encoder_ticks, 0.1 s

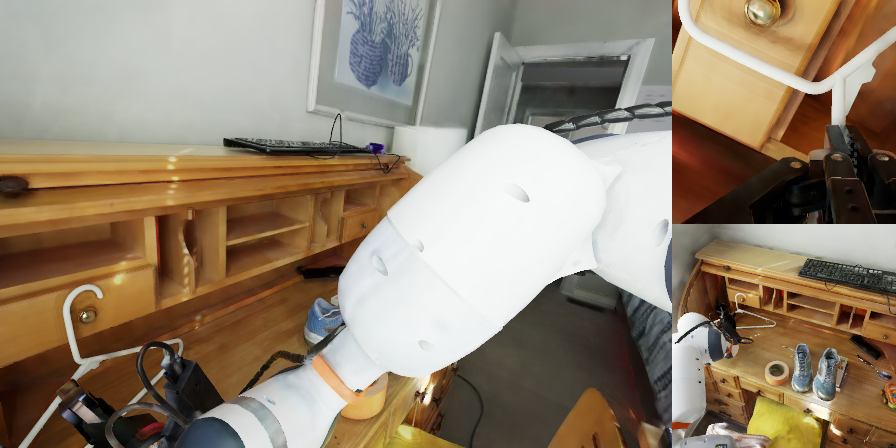R joints 31 64 -1 -80 -150 117 48, 800 347 117, 99 6 9, 11 -42 -90, 7. Camera 345 464 473, 52 -81 -26, -83 -56 9
2397,2773,2038,1139,342,3375,2596,7

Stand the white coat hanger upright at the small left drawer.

2411,2800,2018,1173,365,3378,2580,0
